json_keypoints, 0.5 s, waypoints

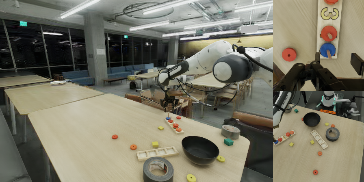R 686 -284 88, -1 3 -100, 55 83 2, 56. Camera 189 554 508, 69 -68 -26, -71 -71 -1
{"arm": {"points": [687.2, -287.8, 208.3, 664.9, -316.1, 87.8, 706.7, -252.8, 89.0]}}

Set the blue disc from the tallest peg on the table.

{"arm": {"points": [685.2, -290.9, 146.3, 663.4, -322.0, 26.4, 707.0, -260.2, 26.3]}}
